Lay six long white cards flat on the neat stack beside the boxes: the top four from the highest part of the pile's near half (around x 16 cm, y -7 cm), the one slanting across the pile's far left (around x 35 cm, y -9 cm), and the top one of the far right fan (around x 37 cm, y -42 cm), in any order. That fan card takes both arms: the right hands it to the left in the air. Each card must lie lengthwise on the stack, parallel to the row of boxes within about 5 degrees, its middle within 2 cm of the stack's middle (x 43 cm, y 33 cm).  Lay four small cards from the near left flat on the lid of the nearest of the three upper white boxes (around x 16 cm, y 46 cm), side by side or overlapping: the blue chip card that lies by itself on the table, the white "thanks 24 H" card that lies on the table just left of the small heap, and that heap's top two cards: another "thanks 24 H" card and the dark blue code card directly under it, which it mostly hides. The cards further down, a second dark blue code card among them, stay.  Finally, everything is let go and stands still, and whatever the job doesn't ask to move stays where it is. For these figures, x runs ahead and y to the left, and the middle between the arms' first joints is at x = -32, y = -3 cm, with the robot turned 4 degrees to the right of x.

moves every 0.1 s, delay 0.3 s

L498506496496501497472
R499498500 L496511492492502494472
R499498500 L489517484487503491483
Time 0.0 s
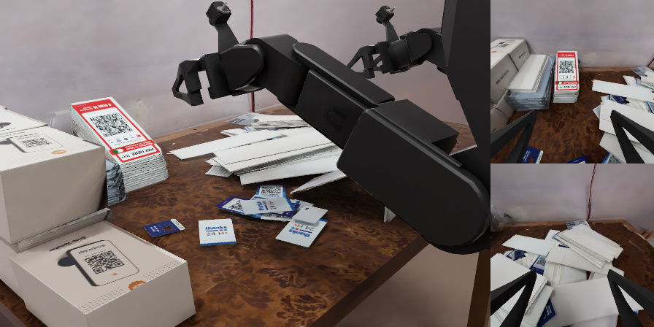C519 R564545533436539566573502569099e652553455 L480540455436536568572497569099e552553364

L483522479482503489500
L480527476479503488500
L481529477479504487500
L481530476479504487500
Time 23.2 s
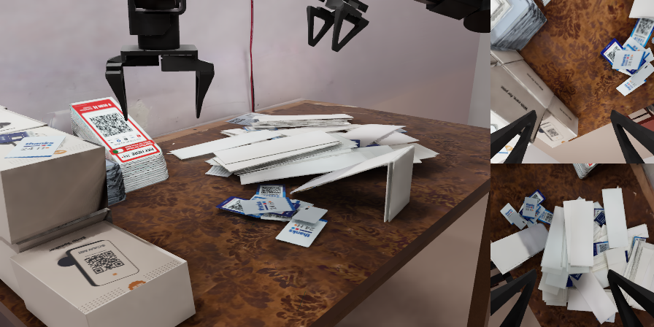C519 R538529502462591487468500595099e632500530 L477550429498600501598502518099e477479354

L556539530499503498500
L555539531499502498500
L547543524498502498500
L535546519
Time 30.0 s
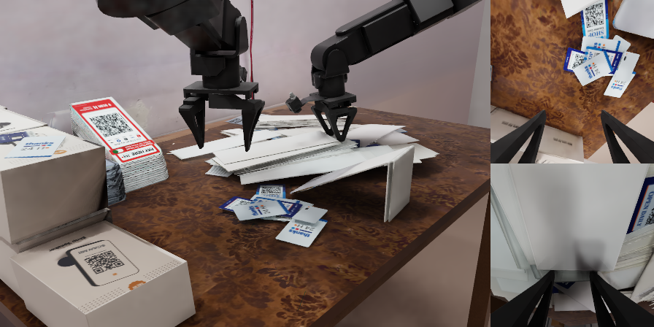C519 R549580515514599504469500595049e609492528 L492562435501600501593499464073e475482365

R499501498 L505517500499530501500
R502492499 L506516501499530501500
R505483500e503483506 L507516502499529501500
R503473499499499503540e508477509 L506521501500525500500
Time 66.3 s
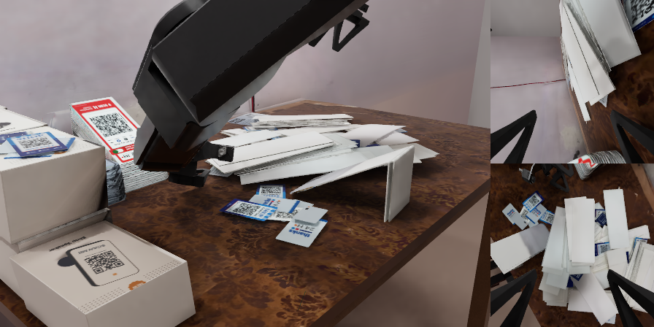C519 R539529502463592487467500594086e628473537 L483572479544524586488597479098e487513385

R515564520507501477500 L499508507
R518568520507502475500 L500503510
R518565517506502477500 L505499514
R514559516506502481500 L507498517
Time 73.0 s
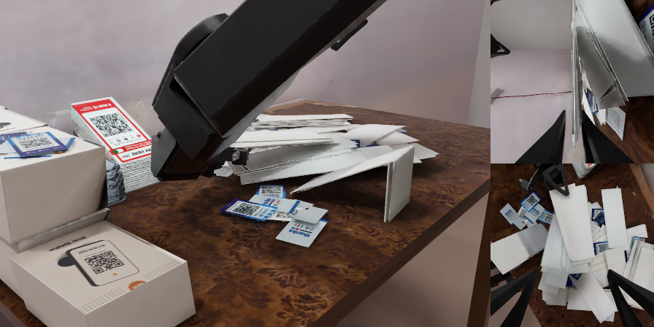C519 R538529502462592488468499595099e628471537 L493571480557511582493599491020e491517389

L501498498501500499491
L501498498501500499492
L500498499501499499492
L500498499501499499492
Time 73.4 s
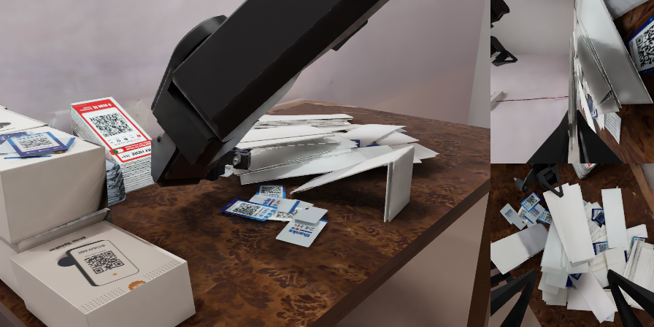C519 R538529502462592488468499595099e628471537 L495571478559510580493599492009e491517387

L501490499
L501482499502500498492
L501474499504501497492
L501471501505500497492
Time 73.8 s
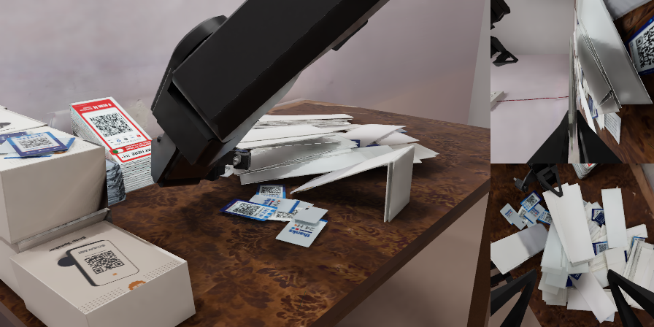C519 R538529502462592488468499595099e628471537 L495570478558510581494600492008e490517385

L502474503504500498492
L501476502504501498492
L500484503
L499490504
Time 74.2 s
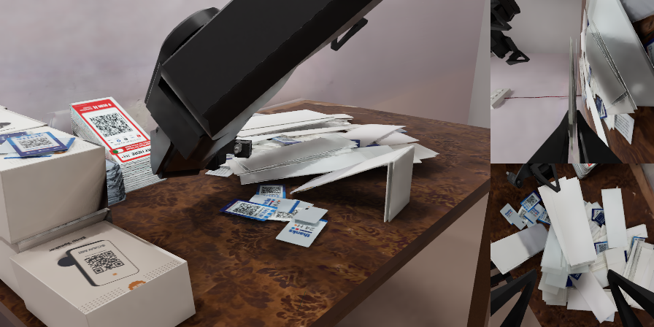C519 R538529502462592488468499595099e628471537 L496563476559505581498600496008e488515381

L499494503
L498495503
L498495503
L498496503
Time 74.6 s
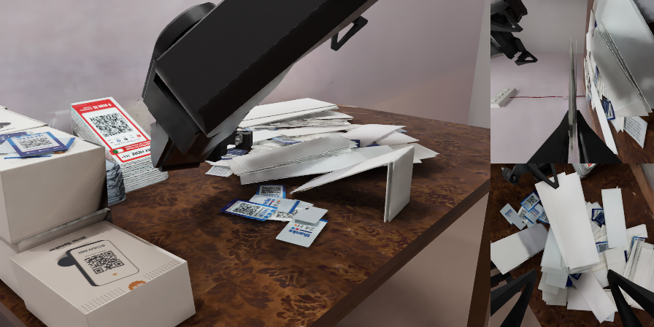C519 R538529502462592488468499595099e628471537 L496560476559502581499600498008e488514380

L499498502
hold
hold
L501508500499500501492
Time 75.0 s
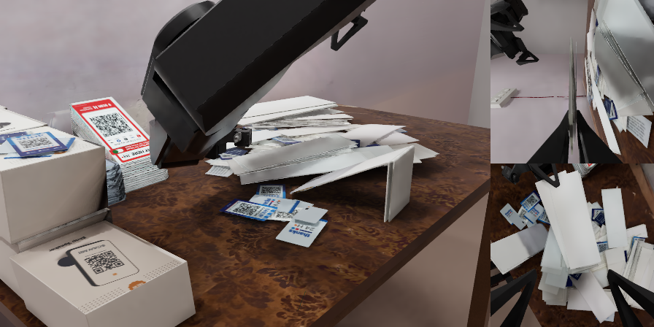C519 R538529502462592488468499595099e628471537 L495559477559502581499600499008e488514381

L501516500498500502492
L501526499496500502492
L503533499495500502492
L503533498495500503492
L503533496494500503492
L503526495495500501492
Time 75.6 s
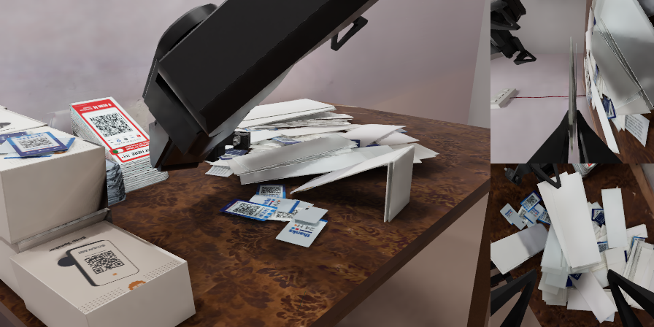C519 R538529502462592488468499595099e628471537 L495562478559503581497600498008e488515382

L502517495497500501492
L503512496498500501514
L503510497498500500508
L503511496497500500506
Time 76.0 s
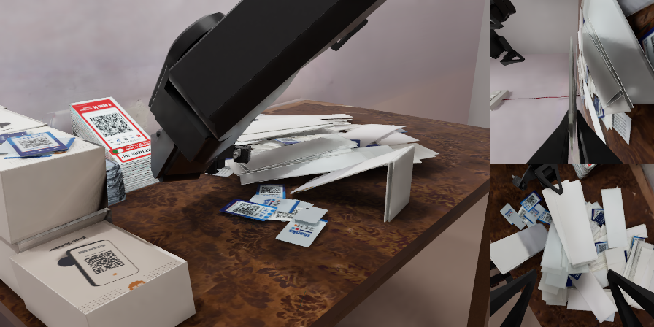C519 R538529502462592488468499595099e628471537 L495567478559507581495600495008e490517385

L504511497
L504510496
L503507497
L497504505499498501500
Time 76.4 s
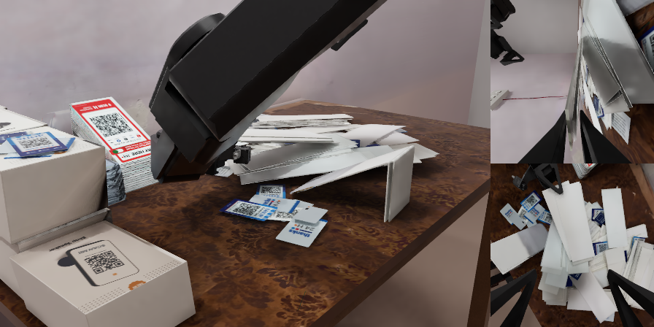C519 R538529502462592488468499595099e628471537 L495569478558508581495600494016e490517385

L492502512499496501500
L490501517499494501514
L489500518499494501514
L488498519498494503509
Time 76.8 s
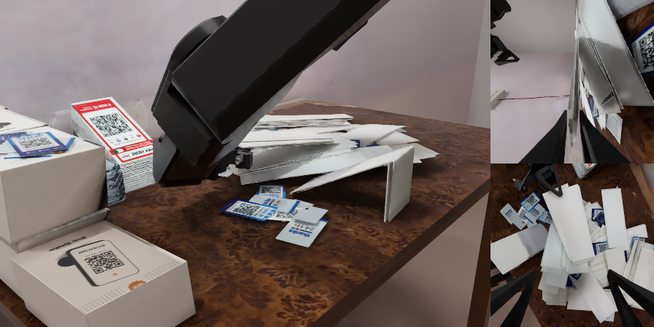C519 R538529502462592488468499595099e628471537 L495572479555510583495600492018e491518387

L486498520497494503500
L489498518497496503500
L491501519497496503500
L495504516496497503500
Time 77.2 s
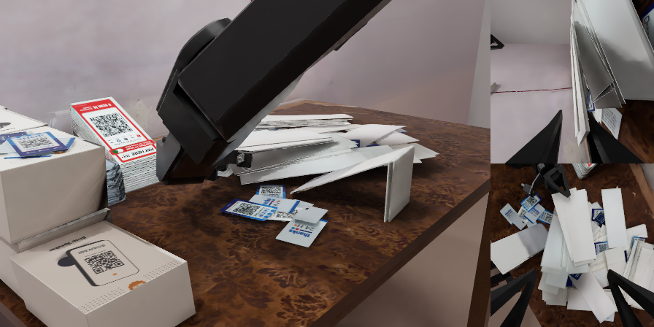C519 R538529502462592488468499595099e628471537 L492573485549514586494599487029e492518390

L497506513496499504500
L498506510497500503500
L496506510497499503500
L496502507
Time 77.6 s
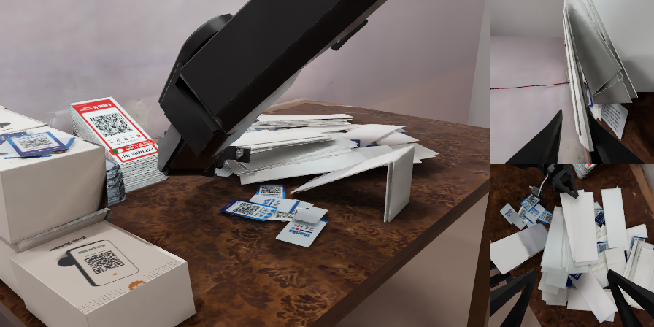C519 R538529502462592488468499595099e628471537 L490576490545521587491598481029e492517395

L496497504
L495496503500500501540
L495496502500500501540
L495496503500500501540
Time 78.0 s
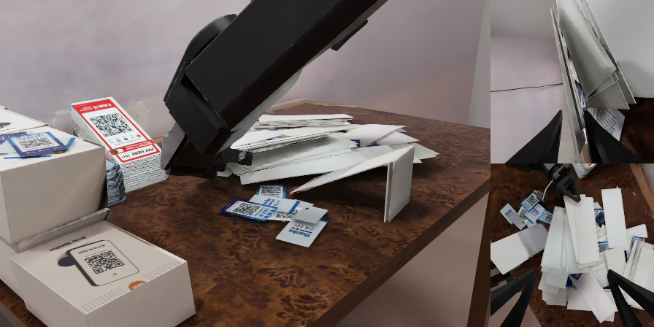C519 R538529502462592488468499595099e628471537 L491579492544524586490597478029e493517398

L497496502501500500538
L498499500500500500526
L500501500500500500512
hold
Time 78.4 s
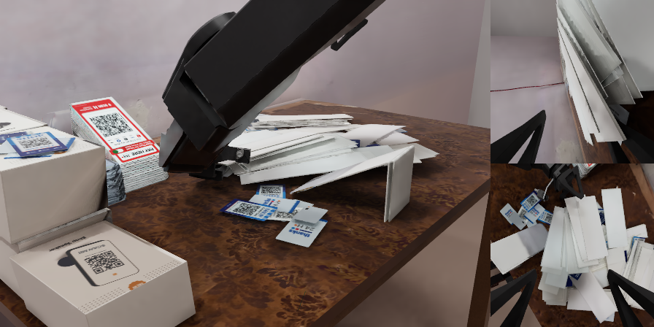C519 R538529502462592488468499595099e628471537 L489578493544524586489597479088e493517399

hold
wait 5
L499500503
L497500507
L496500510
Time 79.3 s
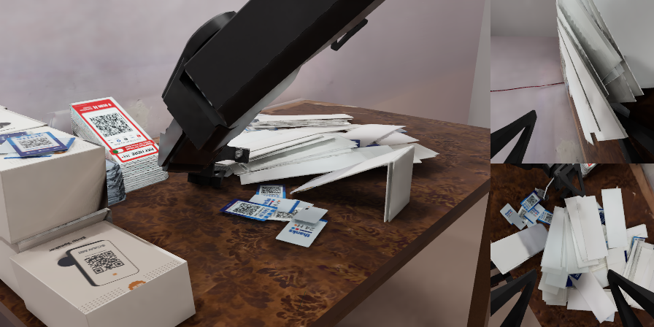C519 R538529502462592488468499595099e628471537 L489578493544524586488597478099e493517400

L495498512
L495498507
L495498503
L495494500
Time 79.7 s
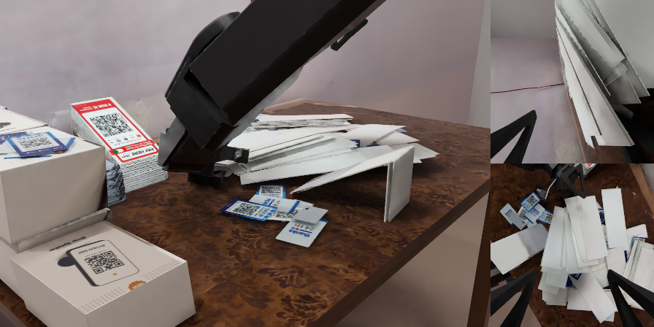C519 R538529502462592488468499595099e628471537 L490579496546525586488597478099e494517403

L495490500
L496486500
L498483499
L500482500
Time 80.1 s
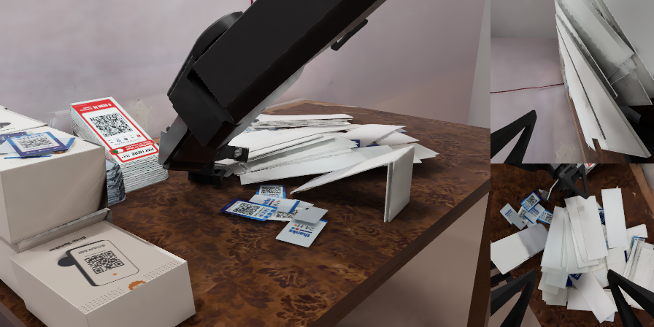C519 R538529502462592488468499595099e628471537 L489578496544525586489597477099e494516403

L502482501
L503484500
L502484500
L502488500
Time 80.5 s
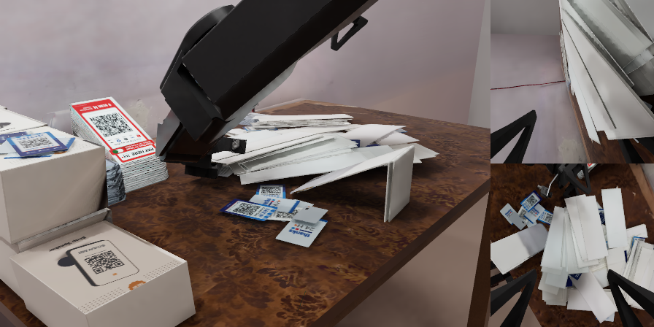C519 R538529502462592488468499595099e628471537 L488574496543525587489597477099e492515400

L502492500
L502495500
L501495500
L500496500
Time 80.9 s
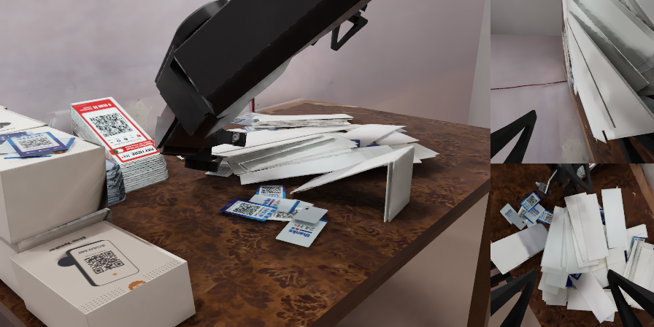C519 R538529502462592488468499595099e628471537 L488571496544524587489597478099e490513398

L499497500
hold
hold
hold
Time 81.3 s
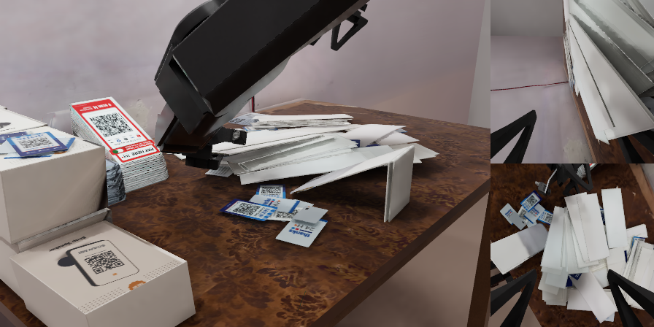C519 R538529502462592488468499595099e628471537 L488570496544524586489597479099e490513398

hold
L500501498501500499460
L500501497502501499460
L499504495502501498460
L497507495502500498464
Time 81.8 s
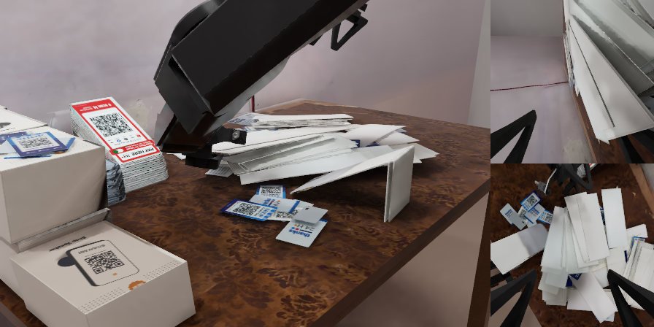C519 R538529502462592488468499595099e628471537 L489570496546523586488597480076e490513398

L494507496502500498466
L498508496502502496479
L500508496503503496495
L499508496504503496500
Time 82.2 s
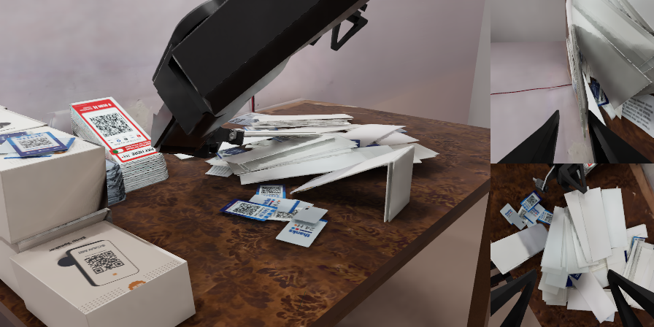C519 R538529502462592488468499595099e628471537 L488569494550520585488598484021e490513399

L498508496503503496500
L497509496502502496500
L496508498501499498485
L495508500499497499485
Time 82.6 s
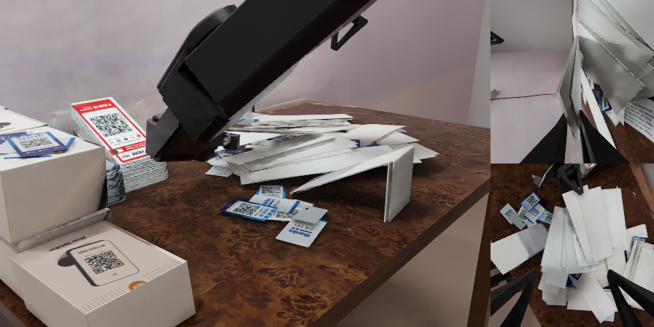C519 R538529502462592488468499595099e628471537 L490568493559512580491599491015e493515403

L497505499499498499493
L498505500499498499494
L499505500499498499494
L499496500501498498494
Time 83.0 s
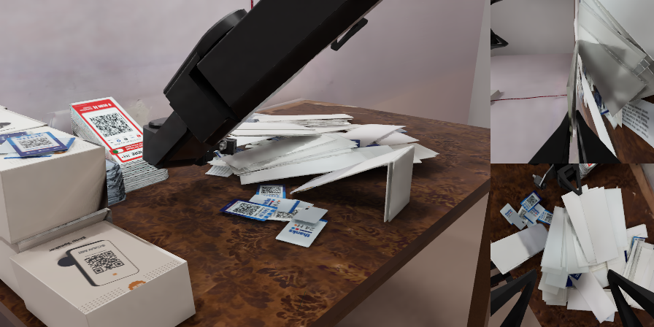C519 R538529502462592488468499595099e628471537 L489569492560511579492599492007e495516407

L500486500502499497494
L502476498504500497494
L502471498506501497494
L505473499506502496494
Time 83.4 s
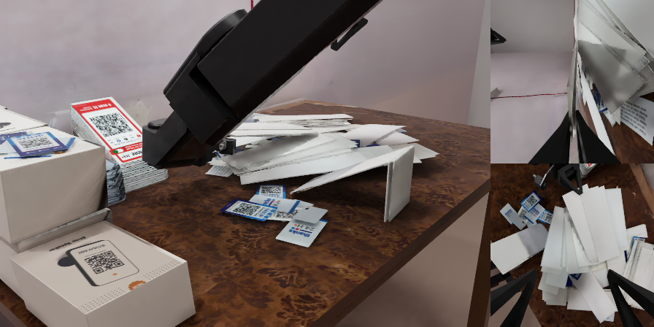C519 R538529502462592488468499595099e628471537 L488568493558510581494599492007e494516405

L506476502505501496494
L506484502504501498494
L503490499
L500496499
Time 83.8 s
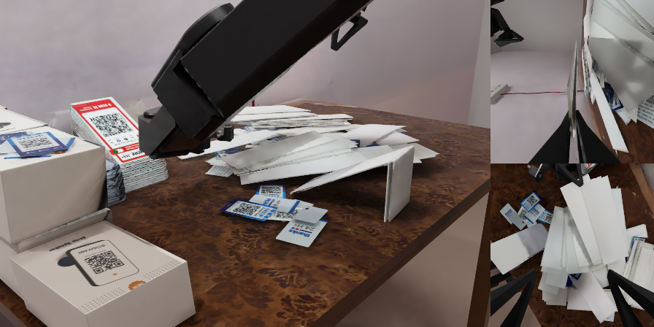C519 R538529502462592488468499595099e628471537 L488560492558504581498600496007e491514399

L501496499
L501496500
L501496500
L500497500
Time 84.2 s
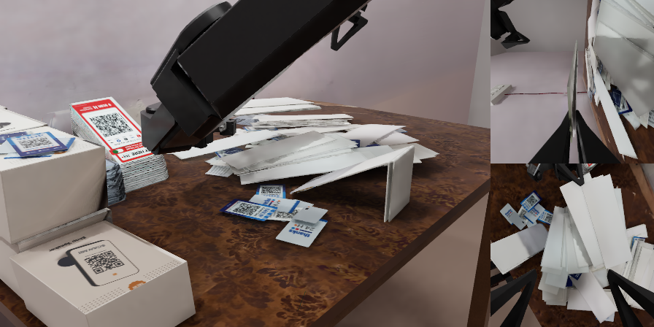C519 R538529502462592488468499595099e628471537 L489559492559503581498600498006e491514398

hold
hold
hold
hold
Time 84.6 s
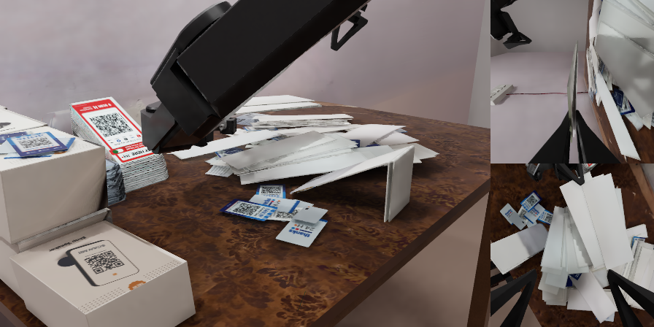C519 R538529502462592488468499595099e628471537 L489558492559502581498600499006e490514397

L498494495502499499494
L495489491504497497494
L492485487505495497494
L492485486505494497494
L494487485504492498494
L494490484502489499494
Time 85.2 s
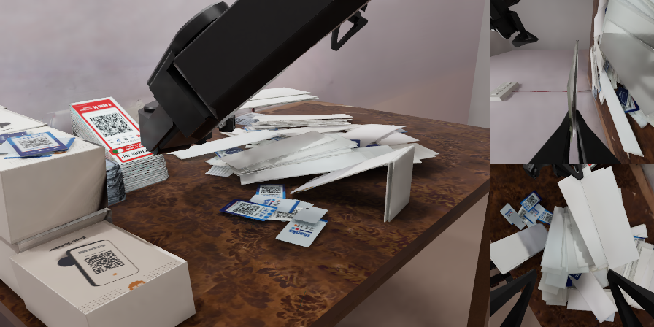C519 R538529502462592488468499595099e628471537 L485554489553496585501600504006e489514391

L494493480501487500494
L493494478501486501494
L494494478501485500494
L494493479501485500494
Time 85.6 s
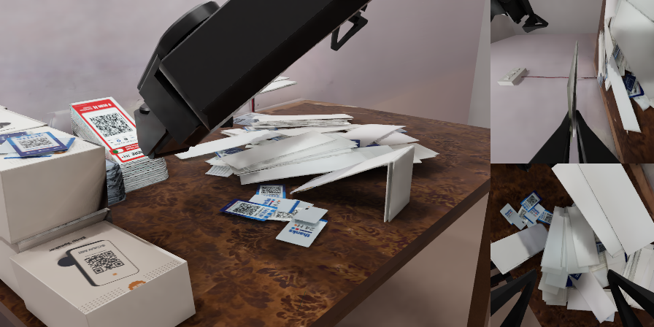C519 R538529502462592488468499595099e628471537 L480550483537493593502600507006e487513380

L494493479501485501494
L492493480501484501494
L492494482501484500494
L491495483501484500494
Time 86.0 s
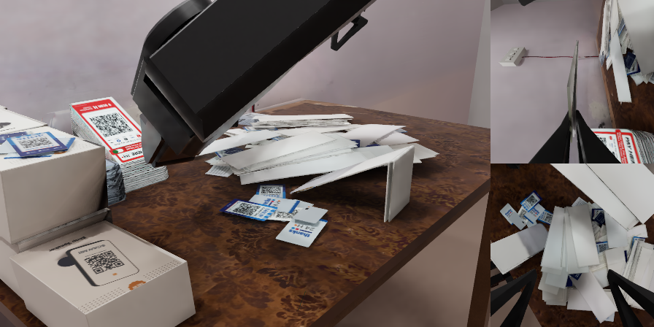C519 R538529502462592488468499595099e628471537 L474549474511492599500600508006e487512367

L490496485501484500494
L488496486500484501494
L487497488500484501494
L486498489501484501494e507507491
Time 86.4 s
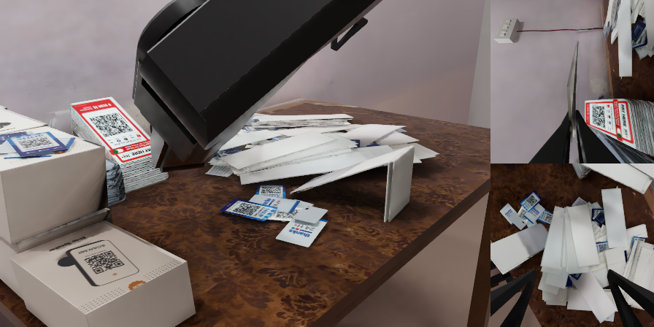C519 R538529502462592488468499595099e628471537 L467548467484492598498600508006e488511358

L485500491501483501494e508509494
L483501492501482500494
L487500497501484500494
L488500498501484500494
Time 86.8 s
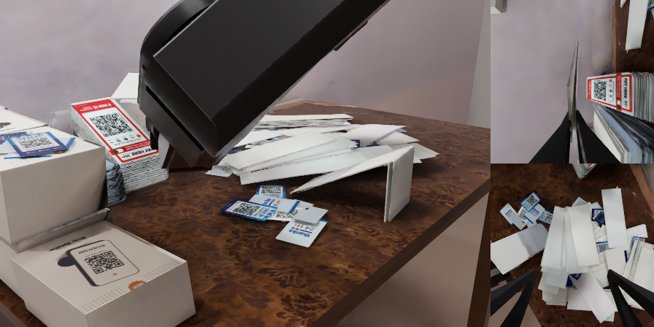C519 R538529502462592488468499595099e628471537 L458547460458491590495600507006e490512354

L487501496501484500494
L486502495501484500494
L485504496501484500494
L484507497500484500494
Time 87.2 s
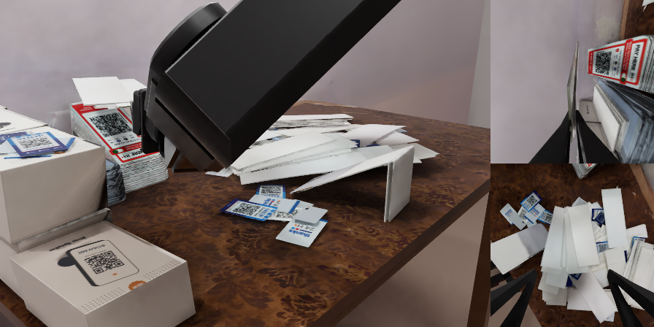C519 R538529502462592488468499595099e628471537 L450547456435491576493600506006e491514355

L482513497499485500494
L480518496499485501494
L480521497499487501494
L481522500499489501494
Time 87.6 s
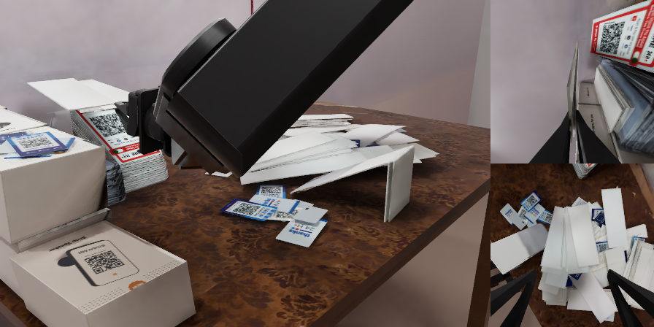C519 R538529502462592488468499595099e628471537 L444548453420491559493600506006e493518358

L483516500499491501494
L485511501499493502494
L491505501499497502494
L495502502
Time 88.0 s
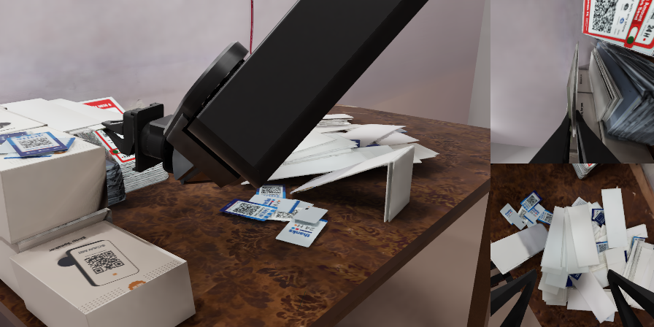C519 R538529502462592488468499595099e628471537 L438556452412492546493600505006e496523364

L497499502
L497499502
L497499502
L497499502
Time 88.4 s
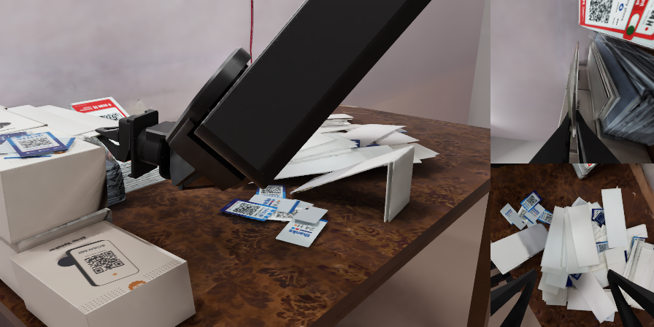C519 R538529502462592488468499595099e628471537 L437558451411491544492600504006e496524366

L498499502
L499500502
hold
hold
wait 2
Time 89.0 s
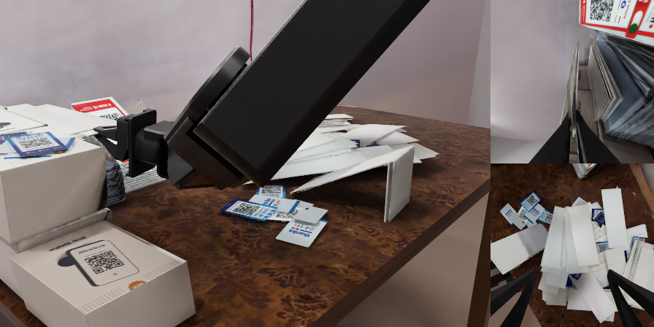C519 R538529502462592488468499595099e628471537 L436557452411490544491600504006e496524367

R496512503499499501460 L497506500
R493524506499499501460 L493511500500500499494
R488546515499500501460 L490516498
R483561516499498502460 L488515496501498498494
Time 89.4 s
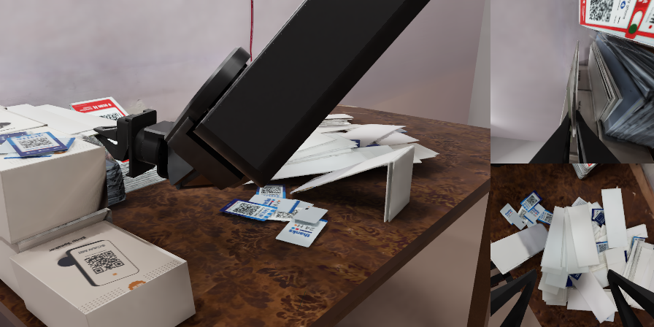C519 R537529501460591486466500594086e627472537 L436558452411490544491599504006e496524368

R482571518498499500460 L488512494502498498494
R482572521499499500465e478539488 L489509493501498499494
R482565523500500501484e478537487 L489508492
R483559521498502501500 L488507491501497498494
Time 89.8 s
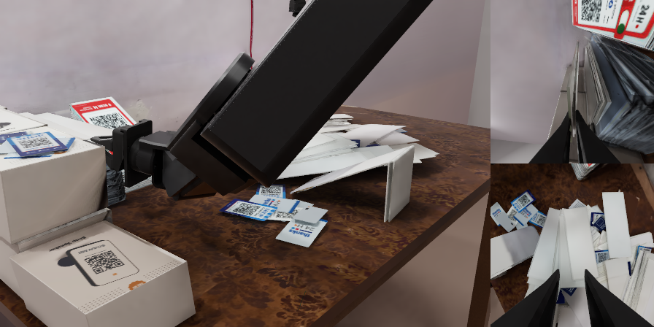C519 R532548506456588482462500593015e624481535 L433563453411491546492600505006e497526371

R486540519500501501500 L488507492501497498494
R489527516 L489507491501497499494
R496515508 L490508491500497499494
R499509502 L492509491500497499494
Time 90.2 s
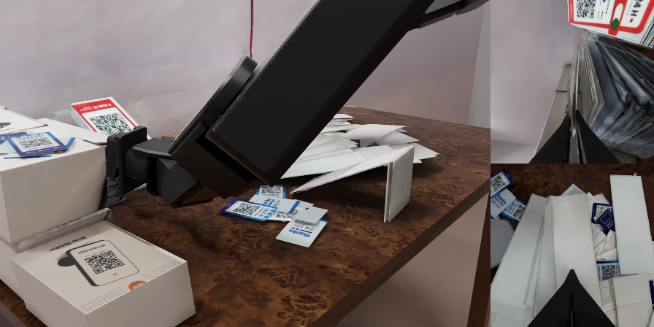C519 R525571513454587480461500592000e616492531 L431566452412491546493600506006e498527374

R499503498 L493509492
R499502497 L493510492500497499494
R499502497 L494507492500497499494
R499503497 L494504491499497499494
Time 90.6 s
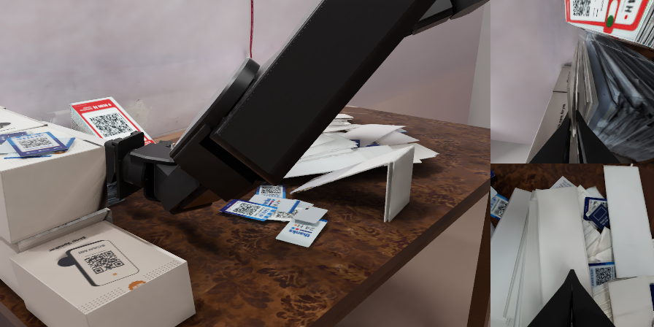C519 R525573515454587481462500592000e613493530 L430568452412491546493600506006e499528376

R499502497 L495503492499497499521
R499501498 L496502493500498499521
L496501494500499500517
L497502494
